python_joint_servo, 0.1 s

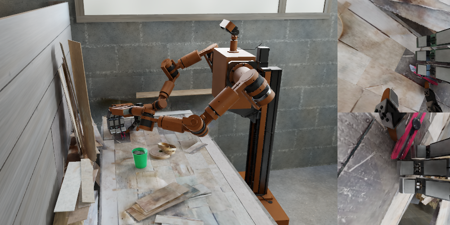R joints -30 77 -16 -60 -73 45 139, 656 -144 7, 4 -1 -100, -94 33 -4, 17, tips -131 -58 127, -140 -97 114, -91 -103 117, -70 -129 104. L joints -138 -83 -46 56 -93 -28 -116, 597 19 86, -25 21 -95, 95 -11 -28, 78, tips -134 51 135, -170 139 128, -146 168 127, -118 191 115. Camera 564 1836 851, -10 -93 -34, -99 11 0
right.servo_j([-0.525, 1.345, -0.275, -1.040, -1.272, 0.788, 2.431])
right.gripper.move(0.017)
right.move_thumb(-0.131, -0.058, 0.127)
right.move_index(-0.140, -0.097, 0.114)
right.move_middle(-0.091, -0.103, 0.117)
right.move_ring(-0.070, -0.129, 0.104)
left.servo_j([-2.401, -1.451, -0.799, 0.980, -1.630, -0.482, -2.017])
left.gripper.move(0.078)
left.move_thumb(-0.134, 0.051, 0.135)
left.move_index(-0.170, 0.139, 0.128)
left.move_middle(-0.146, 0.168, 0.127)
left.move_ring(-0.118, 0.191, 0.115)

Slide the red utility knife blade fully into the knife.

right.servo_j([-0.521, 1.340, -0.274, -1.052, -1.265, 0.784, 2.422])
right.gripper.move(0.035)
right.move_index(-0.143, -0.101, 0.122)
right.move_middle(-0.106, -0.118, 0.124)
right.move_ring(-0.086, -0.145, 0.112)
left.servo_j([-2.402, -1.454, -0.799, 0.972, -1.633, -0.489, -2.011])
left.gripper.move(0.076)
left.move_thumb(-0.134, 0.050, 0.136)
left.move_index(-0.170, 0.140, 0.128)
